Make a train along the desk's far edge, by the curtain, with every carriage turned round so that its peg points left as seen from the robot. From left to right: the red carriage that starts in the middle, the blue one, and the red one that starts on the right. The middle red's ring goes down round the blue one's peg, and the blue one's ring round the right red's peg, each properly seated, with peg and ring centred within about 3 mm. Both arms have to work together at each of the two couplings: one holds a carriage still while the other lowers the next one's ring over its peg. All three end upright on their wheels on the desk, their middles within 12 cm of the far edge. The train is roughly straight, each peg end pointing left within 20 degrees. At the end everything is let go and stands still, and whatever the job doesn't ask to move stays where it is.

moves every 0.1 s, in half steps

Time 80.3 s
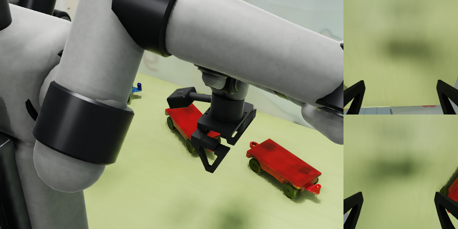C536 R523656430496600500550502586089e547570357 L447658475498600498449497414089e375569459

R512506509500504500500 L501504513500498500500
R521512520500506500500 L507506526500494500500
R545524540501512497500 L511514557502488499500
R552536551499516498500 L514522569500486500500
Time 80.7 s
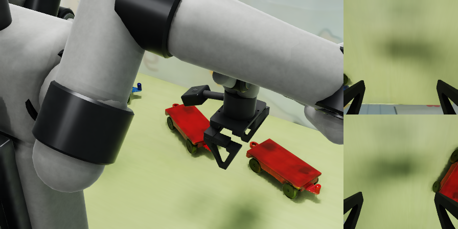C536 R532659436500600500556500583089e548572360 L448659484497600500454499411089e377571461

R567544565496522498500e506540560 L515530591500482500500e537528527
R570548570497524499500e502546569 L523532600500480500500e546534530
R575544578499524498500 L528530616503478498500
R574544579499522498500 L534530622503476498500
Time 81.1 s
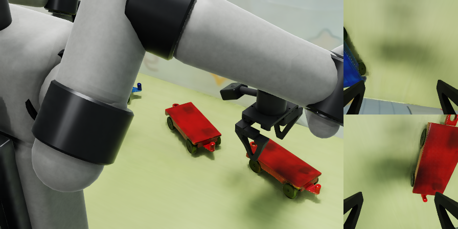C536 R551667449504600498571499570089e548581373 L450665509497600503471502404089e386579467

R561550566496520500500 L525540616501476502500
R550546559497516502500 L527542607500480500500
R531530547500510500500 L533534597501482497500
R515520533500506500500 L529528587502482499500
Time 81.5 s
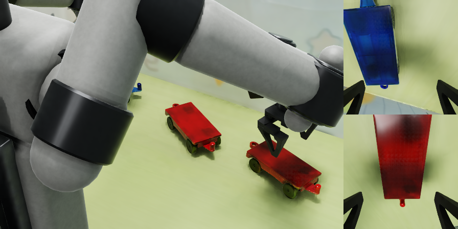C536 R563674459505600495579499561089e545588384 L453672533495600505488504401089e400588471

R499512517 L527524561500488500500
R493506511 L526520543499494498500
R493504504 L520510518
R493504504 L514504503
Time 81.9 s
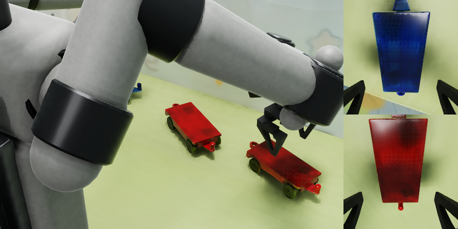C536 R563675460505600495580499561089e545589386 L455675541494600505493505400089e411592472

R493504504 L507502496
R495504503 L507500496
R494504501 L505500497
R496502500
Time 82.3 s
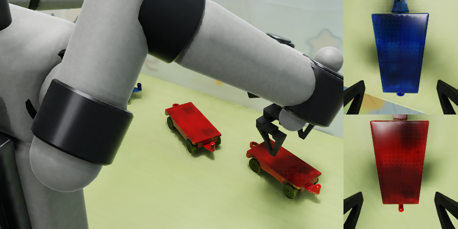C536 R563675460504600495579499561089e545589386 L456675541495600505493504400089e411592472

L503500498
hold
hold
R501512502 L501512502
R504522500500498500500 L502522503500498500500
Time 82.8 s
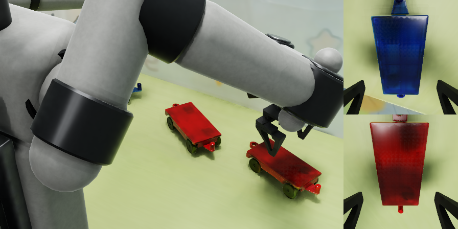C536 R563675461504600496579499561089e544590386 L456676541495600504492504400089e411593472

R504540500 L504542502
R506554499500498500500 L504554502
R503560501 L503560501
R498560501 L504560500
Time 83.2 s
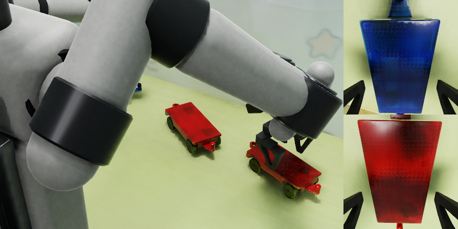C536 R563687460503600495578501562089e543596388 L456687542495600503493503400089e417598471

R499544503 L505546501
R499530503 L505532501
R502512503 L507514503
R504504502 L504502502
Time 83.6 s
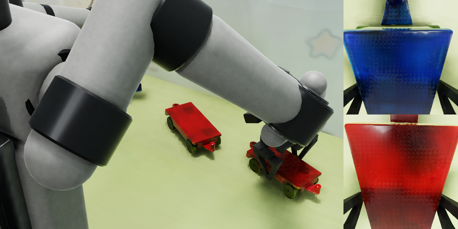C536 R562692460503600495578501563089e541600389 L456693541495600503493503400089e421601470

R504500502 L500498504
R507500503 L499498505
R505500501 L500498504
R505500501 L499500505
L499500503
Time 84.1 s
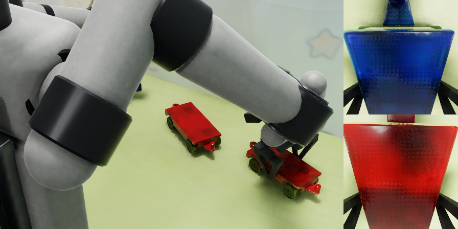C536 R563692461503600495578500563089e541600390 L457693542495600504493503400089e421601470

L501498502
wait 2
R500500500500500500495 L498500501498500501495
R500500500500500500495 L498500501498500501495
R502500499500500500490 L502500499499500498490
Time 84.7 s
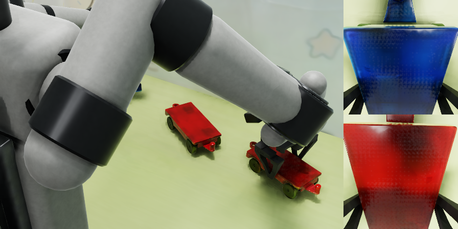C536 R563692461504600496578500563084e541600390 L456693542494600504493503400084e421601470

R500500500500500500490 L504498500499500498490
R500488500500500500490 L502488499498500501490
R500478500500500500490 L500480500500500500490
R501462497500498500495 L497462499500502500490
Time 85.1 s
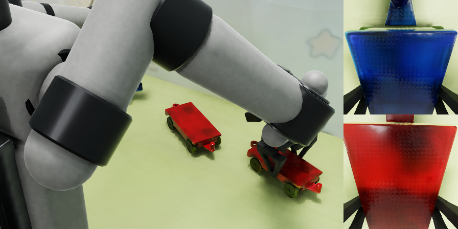C536 R563691461504600496578499563075e541599389 L457692541495600504492503400074e421601471

R503446501500496500495 L492448502500502500495
R495442496499484503495 L487444498501514502495
R494446490498472501505 L488448491501526502495
R488466484498456501500 L484468477498544501505
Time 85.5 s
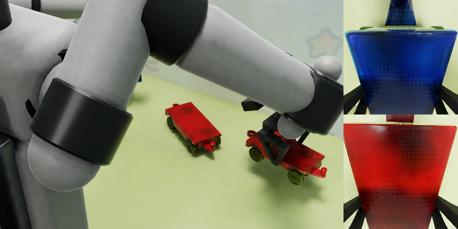C536 R562681460505600497567499575075e545591384 L458681539496600505476504403074e410595472

R489480481500444500500 L482484471498556501500
R489490474497430499500 L477494462499568503500
R490490471497424499500 L478498460501576502500
R487490471499416498500 L479496457503586501500
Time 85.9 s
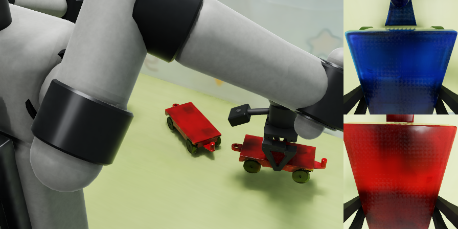C536 R558680456505600499519500598075e547585378 L456681529498600504429502429074e398589471

R484490470501408497500 L479494457503590501500
R481492469501402497500 L481492453503596501500
R482492471501402497500 L484494451502600499500
R482492474502400499500 L485494448502600499500
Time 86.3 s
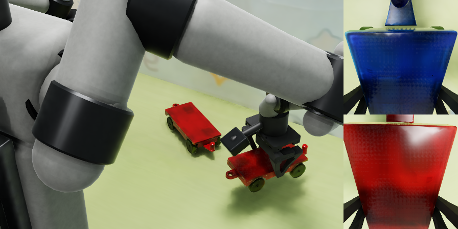C536 R551680450504600503447500585075e547581375 L453680518503600505400503495074e393585469

R484494470499400498500 L485496448502598499500
R482494474499404498500 L487496447500596500500
R476494479502406499500 L491496447500594500500
R473494482503410501500 L493496450500588500500
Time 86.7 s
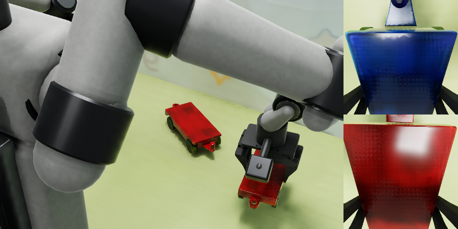C536 R548680443503600505405502530075e547581376 L451680507505600503421502562074e392583469

R470494481501416502500 L493498450500582500500
R475504482500426500500 L489510458498570501500
R479512480500434500500 L486520457497560502500
R482524483498450501500 L491530466498546501500
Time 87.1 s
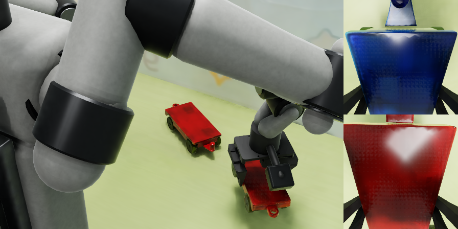C536 R545681440501600505402501483075e547581375 L449681500505600501456502590074e391584469

R484526493501460502500 L500534472499536498500
R489530504503476501500 L503538489499520498500
R496534505502490499500e491494531 L506538494499508498500e526502505
R498534504e489492532 L503536498e529496506
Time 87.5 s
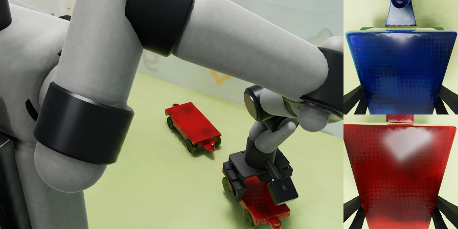C536 R542690436498600503407500464075e546582379 L448690495504600498473503596074e394586469

R498524508 L505524504
R503506524505498497500 L515506514
R501504513 L509502507
R500502507e493484516 L505500504e514486503
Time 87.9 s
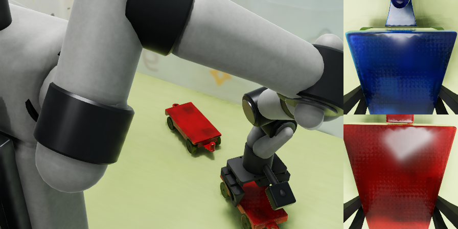C536 R542692437498600504407500463075e545583381 L448692495505600498473503596074e396587469

R501500506e495482515 L503500505e514486503
R503496505 L504498507
R500498504 L507498508
R500498504
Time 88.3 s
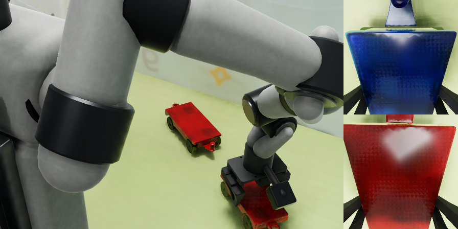C536 R542692438499600505407501462075e544581383 L449692496506600499472503596074e397585469

hold
hold
hold
hold
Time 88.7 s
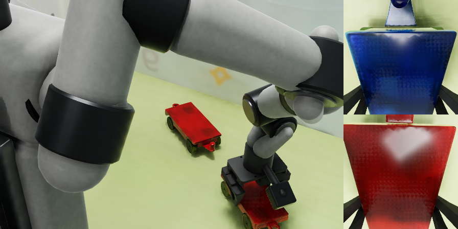C536 R542692438499600505407501463075e544581383 L449693496505600499473503596074e397585469

hold
hold
hold
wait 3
R500500500501500502515 L502500499500500500517
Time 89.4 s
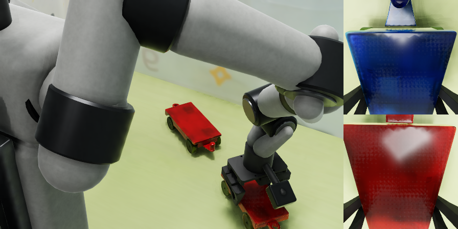C536 R542692439499600505407501463077e544581383 L449692496506600499473503596076e397584469

R498500501501500502515 L500500500500500500517
R500492500500500500510 L500492500500500500512
R501484497e492468514 L499484498e510474501
R501462497e491448512 L502462499498498501500e507458500
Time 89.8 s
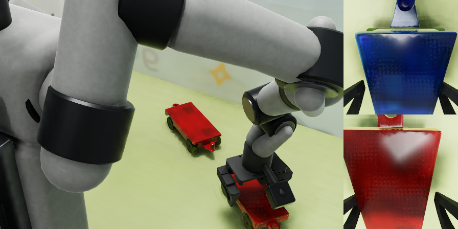C536 R541690437498600504407499463089e544577384 L448691495505600498472504596089e398582469

R506440510 L508440509502494499500
R510430517 L533432515504478500500
R504440500 L543440509501462502500
R506464494 L569464503499444503500
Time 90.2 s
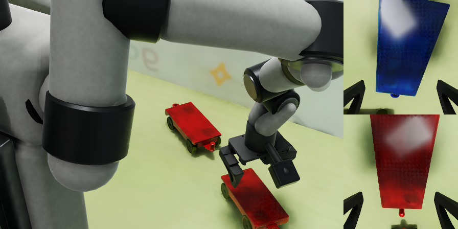C536 R543678440500600506407503462089e543569383 L456679498506600501451502587089e399577470

R502480496e492474502 L591484496499432503500
R499494494e492482510 L609496495498422501500
L614506495498414501500
R500496507 L621506495498410501500
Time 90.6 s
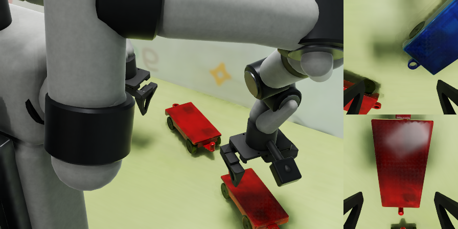C536 R542677438500600505407502463089e542565383 L478677499503600505410500543089e409581472

L628502495500410500500
L623502491498414501500
L615506489497418499500
L600506488497430499500
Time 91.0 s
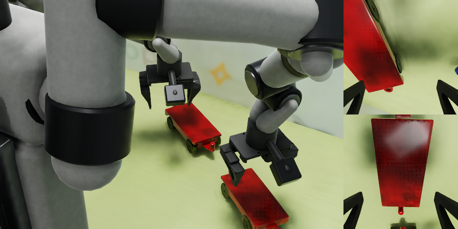C536 R542677438500600505407502463089e542565383 L502677500499600507402500481089e423588471

L589506486496442500500
Re493492509 L563504488497460499500
Re493492509 L541502487497476499500
L516504492498488501500
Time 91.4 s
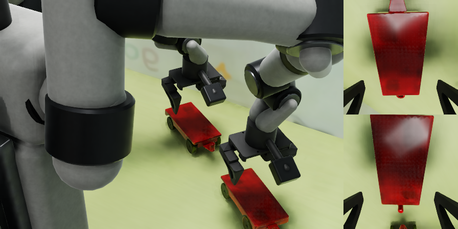C536 R542677439499600506407501463089e541565384 L513677498497600506410500456089e434593468

L503504498
R501502495 L498504501
R502502496 L497504499
L497504499
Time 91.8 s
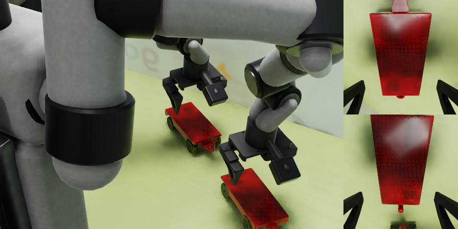C536 R542677439499600506407501463089e541565384 L514677498497600506411500455089e435593468

hold
hold
hold
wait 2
L500510500
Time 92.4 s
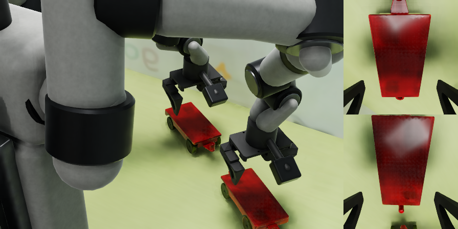C536 R542677439499600506407501463089e541564384 L513678498497600505411500455089e435594468

L502520499
L503536498
L507546496
L509550495
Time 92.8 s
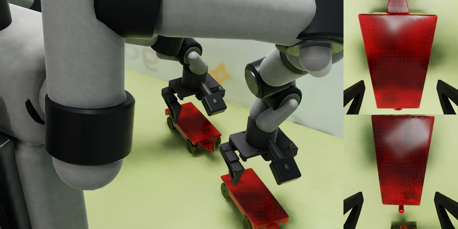C536 R542677439499600506407501463089e541564384 L513684498496600505412498453089e436597467

L507550496
L509538495500502496500
L509526495
L509512499
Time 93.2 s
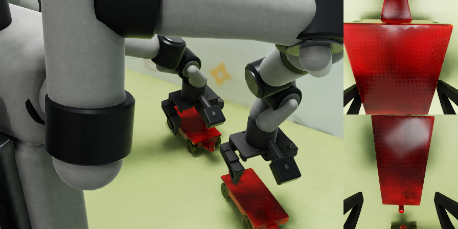C536 R542677439499600506407501463089e541564384 L513692498496600504412499453089e439601465

L507502500
L509498499
L509498499
L507498500
L507498500
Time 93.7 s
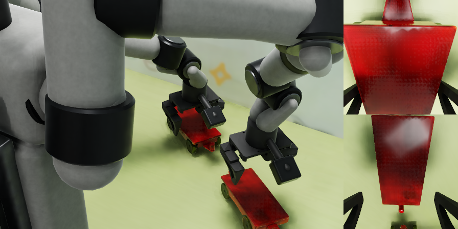C536 R542677439499600506407501463089e541564384 L513693498497600504411499454089e439601464

L504498500
hold
hold
L501500502500502500495
L500500500500502500495
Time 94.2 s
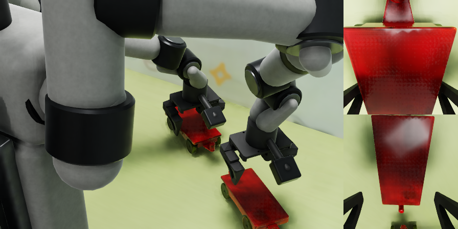C536 R542677439499600506407501463089e541564384 L514693497497600505411500455086e439601464

L500500500500500500490
L498500501500498500490
L498490501500498500490
L498480501500500500490
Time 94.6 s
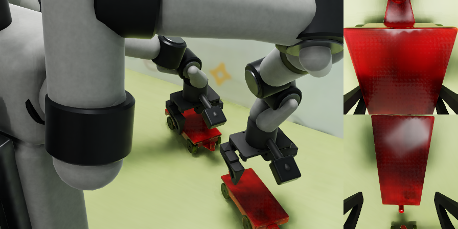C536 R542677439499600506407501463089e541564384 L514692497498600505411500455075e439601465

L498462501500502500490
L494450501501502502495
L485448495499518503495
L478454487499534503495
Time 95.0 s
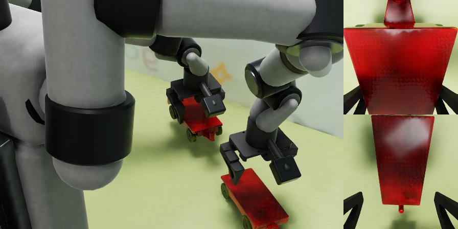C536 R542677439499600506407501463089e541564384 L514682496500600505407502464075e434596467

L469474479500552504505
L463488473500564504500
L460496465501578502500
L462496464502586499500
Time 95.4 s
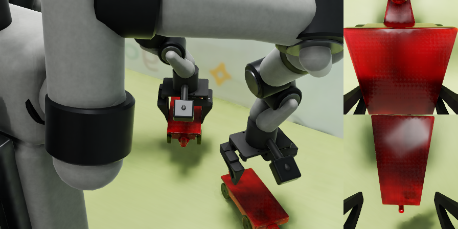C536 R542677439499600506407501463089e541564384 L508680488501600504401500515075e428591470

L460496461503592501500
L458496458503596501500
L460494454500596500500
L461494455500596500500
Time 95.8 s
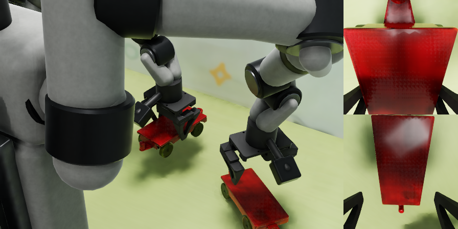C536 R542677439499600506407501463089e541564384 L500680478504600503435501576075e426587471

L463496457501590502500
L463500457501586502500
L467510461501574502500
L469518467501564502500
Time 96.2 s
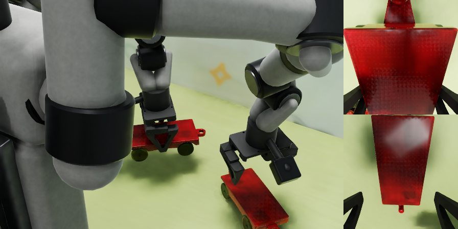C536 R542677439499600506407501463089e541564384 L494681471506600502489499599075e425586470

L475530473498548501500
L479538477498534501500
L494540490500518500500
L501538495
